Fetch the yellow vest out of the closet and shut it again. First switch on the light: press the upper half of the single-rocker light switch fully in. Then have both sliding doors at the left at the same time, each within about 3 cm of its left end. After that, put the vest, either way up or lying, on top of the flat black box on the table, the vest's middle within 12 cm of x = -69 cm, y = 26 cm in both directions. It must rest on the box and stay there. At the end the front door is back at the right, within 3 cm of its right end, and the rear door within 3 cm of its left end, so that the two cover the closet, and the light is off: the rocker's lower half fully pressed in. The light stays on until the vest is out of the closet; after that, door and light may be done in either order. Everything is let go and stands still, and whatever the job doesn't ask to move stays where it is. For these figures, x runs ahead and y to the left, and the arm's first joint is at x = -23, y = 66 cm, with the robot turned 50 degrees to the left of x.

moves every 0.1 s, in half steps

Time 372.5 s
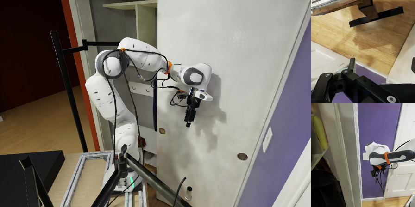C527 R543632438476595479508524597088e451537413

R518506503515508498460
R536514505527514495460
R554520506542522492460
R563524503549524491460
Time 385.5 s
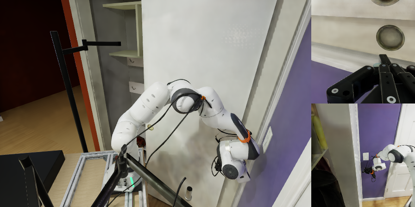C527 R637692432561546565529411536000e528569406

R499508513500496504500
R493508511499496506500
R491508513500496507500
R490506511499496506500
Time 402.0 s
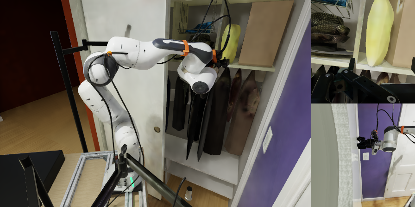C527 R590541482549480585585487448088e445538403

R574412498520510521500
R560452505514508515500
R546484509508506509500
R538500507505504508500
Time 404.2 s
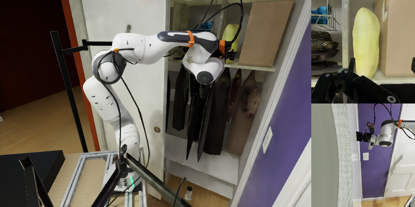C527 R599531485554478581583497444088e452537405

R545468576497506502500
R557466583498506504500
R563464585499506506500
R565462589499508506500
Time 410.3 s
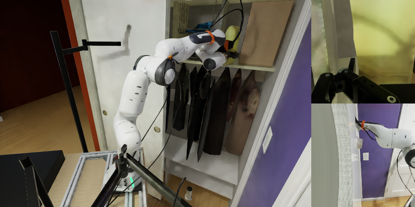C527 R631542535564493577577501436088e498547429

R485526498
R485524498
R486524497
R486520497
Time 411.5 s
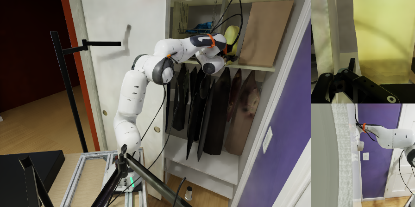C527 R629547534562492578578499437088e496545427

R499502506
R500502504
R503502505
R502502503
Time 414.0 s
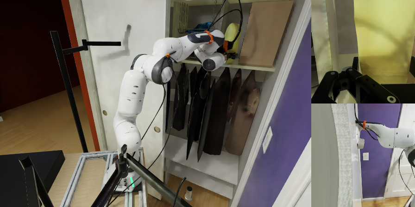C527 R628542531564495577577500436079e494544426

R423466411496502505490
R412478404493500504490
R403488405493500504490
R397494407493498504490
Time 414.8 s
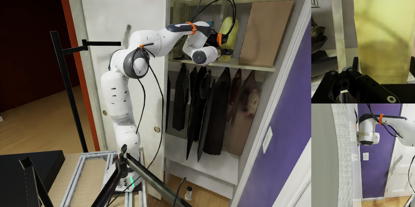C527 R610536511566501575575500434079e468537416

R380488429501488502490
R378488433503486501490
R377488436503484501490
R375490439504482500490
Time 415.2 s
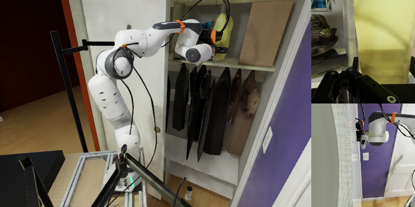C527 R597532503564501577577499436079e454537410

R374492442506480501490
R373494445507480503490
R371496449507478503490
R368498455507474503490
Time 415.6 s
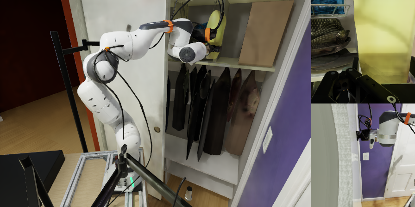C527 R584529497558500581581501442079e441539404

R367500458507472503490
R367502461507470503490
R366504464507468503490
R366506466508466502490
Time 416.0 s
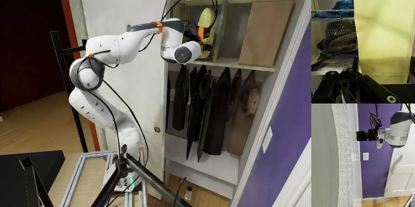C527 R569527493548499588588502452079e431543397

R366510466508464502490
R366512466507462503490
R367512468507462503490
R367512468507460503490
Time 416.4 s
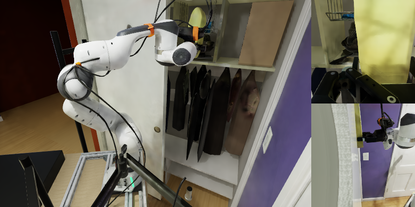C527 R554527490534498594594502466079e423549390

R365512469508458502490
R367512468508458502490
R367516468508456502490
R367516468507454503490
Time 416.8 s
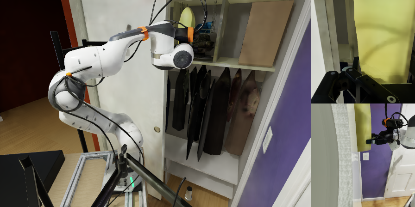C527 R539527487517497599599503483079e419553383

R374516468507454503490
R375516467506452501490
R374518466507450500490
R372520465507448500490
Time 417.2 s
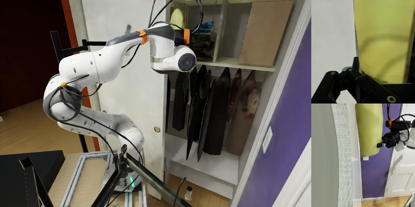C527 R525529483496497600600502504079e418557377

R371520463507446500490
R370522462506444499490
R370522459508442497490
R374524457507440496490
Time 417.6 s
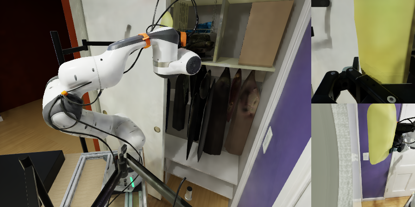C527 R511533479472498596596502528078e420559370

R374524454508440495490
R376526453507438493490
R379528451507436493490
R386528451509434492490
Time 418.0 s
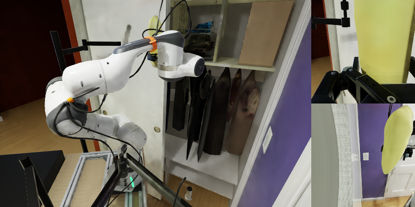C527 R496538474448501585585500552078e426559364

R393528449509434492490
R400526450508434490490
R404524449508434490490
R409522446508434490490
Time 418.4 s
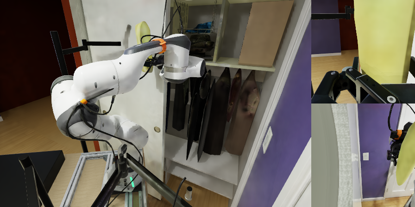C527 R483544470426505567567497575078e435557361

R414522446508434490490
R419522442511434491490
R426520443512436493490
R445510450511450495490
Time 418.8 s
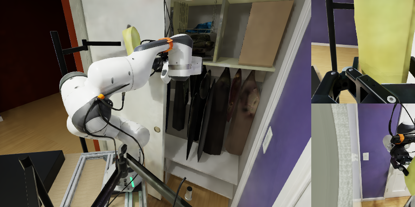C527 R472550465411510544543494590078e444554360

R453506452511456498490
R457502451512460500490
R460502447512460500490
R462500451512464500490
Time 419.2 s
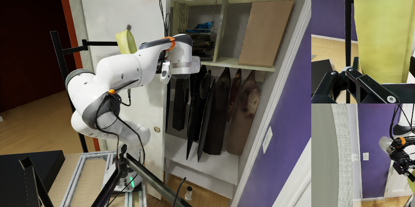C527 R467553462405513529528493596078e449552361

R473494458511472503490
R477492460511474503490
R479490459512476504490
R476492458512474504490
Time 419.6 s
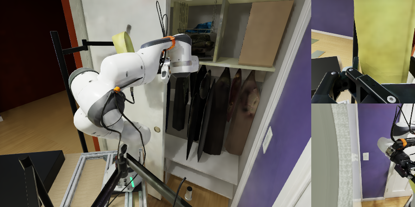C527 R465554461403514522520492598078e452551362

R475492457512474504490
R475494457511474503490
R480492461510476505490
R484488463510480505490
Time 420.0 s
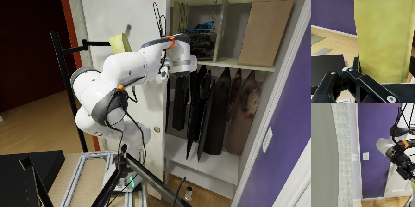C527 R463556459402515515514491599078e454550363

R489486467509484506490
R491484468509486506490
R491482468510488508490
R490482466510488508490
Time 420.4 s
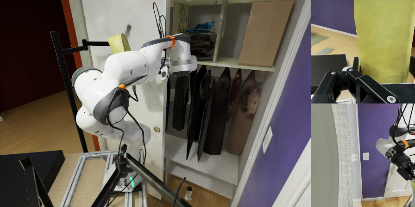C527 R462556458402515512511490599078e455550363

R492484472509490506490
R494488483506494506490
R493490493505498504490
R494492499
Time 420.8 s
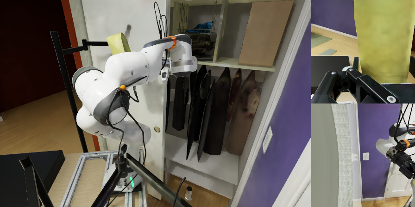C527 R462555455401513509507487599077e455550363

R496492500
R496494500
R496498500
hold
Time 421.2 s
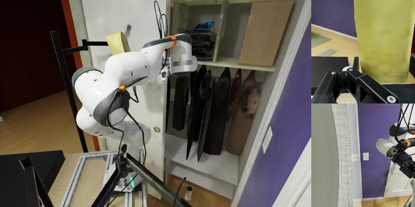C527 R462554455401512509507486599077e455550362

hold
R497502502
R497502502
hold
hold
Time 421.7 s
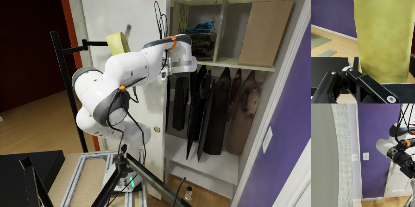C527 R461554455401512509507486599077e455550362

hold
hold
hold
hold
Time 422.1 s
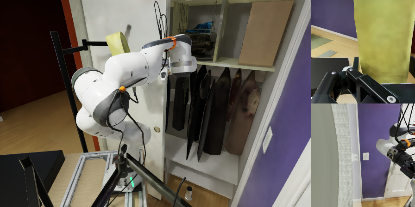C527 R461554455401512509507486599077e455550362

R502502503
R502502503
R487512491502486496490
R475524478505470492490
R463534467506454491490
R458544456510442489490
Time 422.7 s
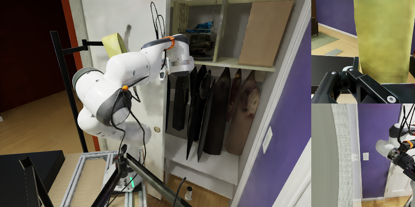C527 R457555452401513499497484599077e457550362

R461548453510438489490
R466548453510436489490
R470544453510436489490
R475542452510436489490
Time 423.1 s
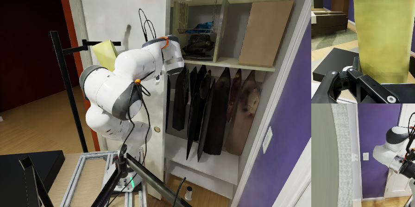C527 R449562447405517473470481593077e464548365

R479538452511436488490
R483534454513436487490
R484530456513436487490
R485528457516436488490
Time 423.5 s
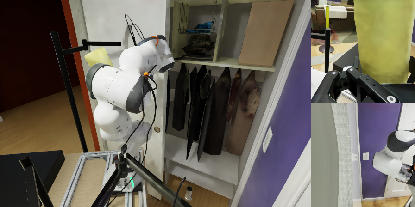C527 R443567441417524450445478581077e469546369

R486528459516436488490
R487528461519436488490
R488526463521436489490
R489524464521436489490
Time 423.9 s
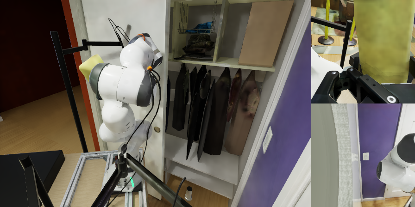C527 R437572436434533432425475561077e473545372

R489522464524438490490
R489522467524438490490
R486522471528440492490
R484524475531442493490
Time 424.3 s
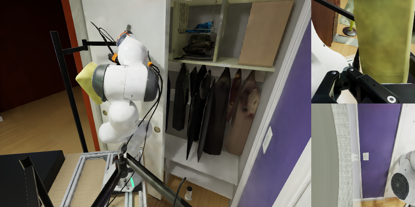C527 R431576430456543421411472535077e475544374

R482524478535444495490
R478524481536446497490
R478524481538446497490
R477524479539446499490
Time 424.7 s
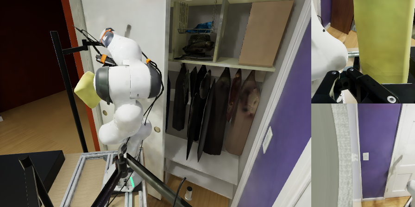C527 R425580425475556421405470509077e477545374

R476522480542448502490
R473520479543448504490
R469518481544450506490
R467516481544450506490
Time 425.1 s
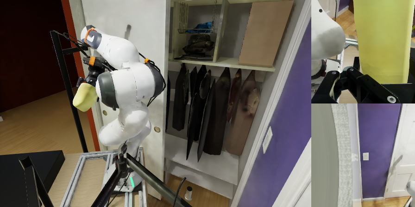C527 R417583420490569429407469483077e479546372

R464516480545450507490
R461514482546450509490
R455514481545450512490
R451514481545452512490
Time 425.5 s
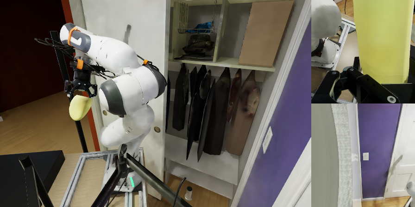C527 R408586415499582443414470459076e481548369

R443516481541452512490
R439520482536454513490
R445518487530458510490
R440520488522462509490
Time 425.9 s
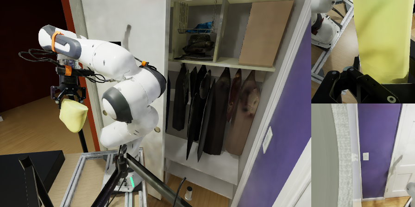C527 R398591410503591458425474440076e483550366

R434522489515462509490
R429524488511464510490
R422530488506464510490
R416534491502466511490
